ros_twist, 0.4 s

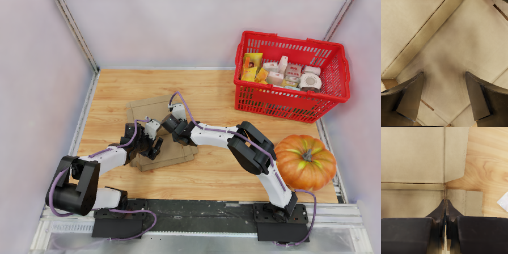R 335 94 30, 67 17 -72, 26 -97 0, 2. L 269 213 20, 56 -36 -74, -54 -84 0, 70. Camera -164 17 952, 50 3 -87, 3 -100 -2

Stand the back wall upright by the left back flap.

right_twist: {linear: {x: 0.000, y: 0.001, z: 0.000}, angular: {x: 0.00, y: 0.00, z: 0.02}}
right_gripper: {position: 0.000}
left_twist: {linear: {x: -0.001, y: 0.000, z: -0.001}, angular: {x: 0.00, y: 0.01, z: 0.00}}
left_gripper: {position: 0.070}
